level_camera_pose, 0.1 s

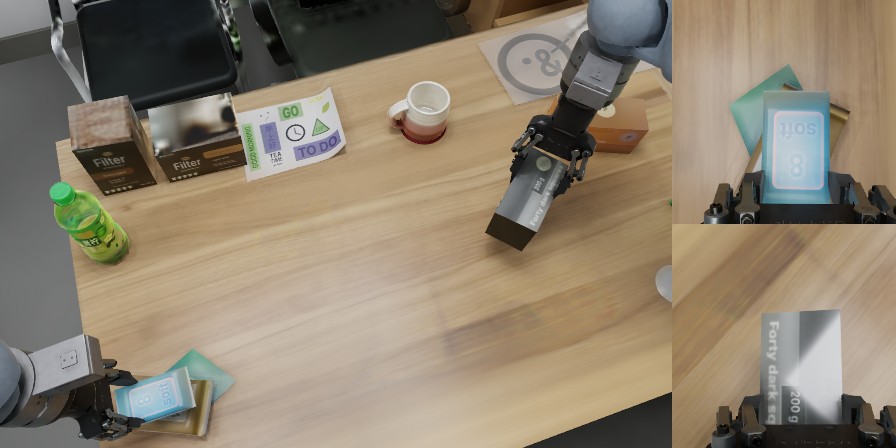R 294 763 425, -14 95 -27, -86 2 50, 59. L -268 814 123, 23 97 8, 32 0 -95, 51. Camera 899, 0 90 43, 100 0 0
R573691356486595473414502550059 L433704281523597508532500405051

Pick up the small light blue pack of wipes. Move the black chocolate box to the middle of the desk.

R572690356486595473414502550045 L433703281523597508532500405042
